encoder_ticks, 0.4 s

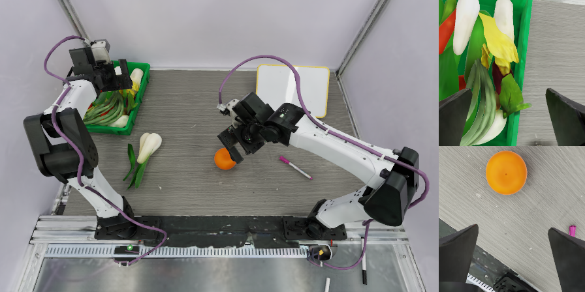R joints 49 82 72 -51 4 7, 215 -66 177, 36 32 -87, 67 -75 1, 88. L joints 14 102 78 -12 13 3, 492 385 180, 83 -4 -56, 2 -99 10, 88. Camera -155 20 836, 50 -1 -87, 0 -100 1
2611,2981,2864,1466,2093,2122,88,2204,3203,2934,1913,2197,2077,88

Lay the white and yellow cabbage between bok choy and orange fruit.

2608,2981,2865,1463,2087,2119,89,2272,3560,3409,1709,2331,1797,89
